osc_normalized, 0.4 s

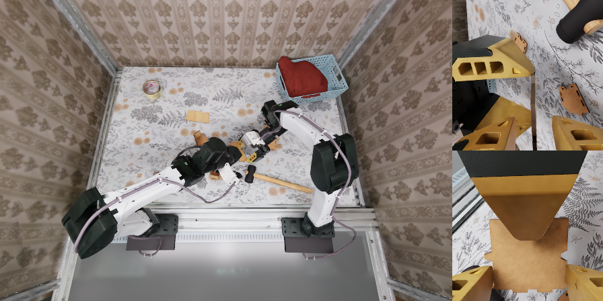R 269 -51 120, -44 72 -54, 86 51 -2, 52. L 249 -17 141, 38 -66 -65, -34 56 -76, 27. Camera 23 21 850, 33 0 -94, 2 -100 1

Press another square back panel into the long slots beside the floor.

[0.000, 0.000, 0.000, 0.000, 0.000, 0.000, 0.13, 0.002, 0.000, 0.006, 0.007, -0.003, -0.011, 1.00]
